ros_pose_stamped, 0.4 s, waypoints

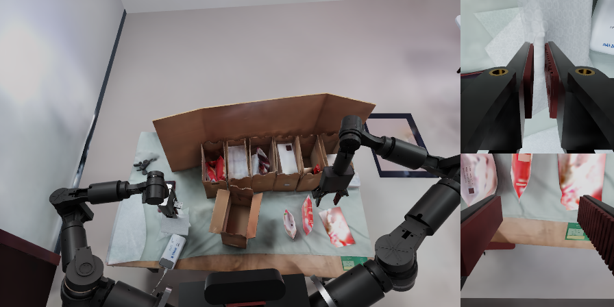R 314 -366 268, -11 -4 -99, 0 -100 4, 63. L 371 268 103, 0 0 -100, -98 20 1, 8. Camera -102 14 1300, 55 -1 -84, -6 -100 -3
right_pose: {position: {x: 0.3142, y: -0.3656, z: 0.2681}, orientation: {x: 0.998, y: 0.000, z: -0.053, w: 0.020}}
right_gripper: {position: 0.0631}
left_pose: {position: {x: 0.3714, y: 0.2680, z: 0.1026}, orientation: {x: 0.634, y: -0.773, z: -0.003, w: 0.000}}
left_gripper: {position: 0.0083}

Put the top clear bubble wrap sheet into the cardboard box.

right_pose: {position: {x: 0.3142, y: -0.3656, z: 0.2680}, orientation: {x: 0.998, y: -0.001, z: -0.053, w: 0.020}}
right_gripper: {position: 0.0639}
left_pose: {position: {x: 0.3471, y: 0.2644, z: 0.1607}, orientation: {x: 0.653, y: -0.757, z: -0.008, w: -0.001}}
left_gripper: {position: 0.0000}
